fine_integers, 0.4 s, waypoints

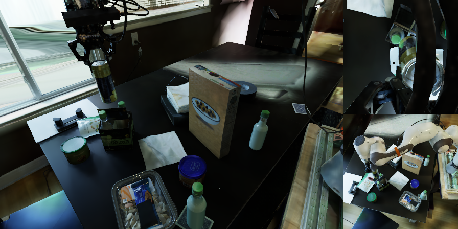R 751 173 310, -1 -2 -100, 41 91 -2, 53. Camera 193 510 545, 50 -64 -59, -80 -60 -4
75138,17348,31011,-6626,-30687,293,5298

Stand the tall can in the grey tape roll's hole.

68362,2691,34291,-7688,-30444,-59,1349
